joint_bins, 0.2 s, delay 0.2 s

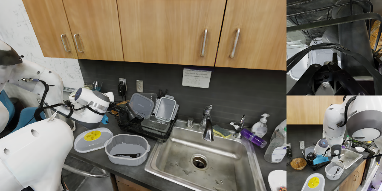R joints 79 59 -62 -134 -22 199 88, 614 137 165, 69 -24 -69, 34 94 0, 58. Camera -57 -327 697, 81 36 -47, 38 -92 -6

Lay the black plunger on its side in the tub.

129 125 126 127 127 126 126 48
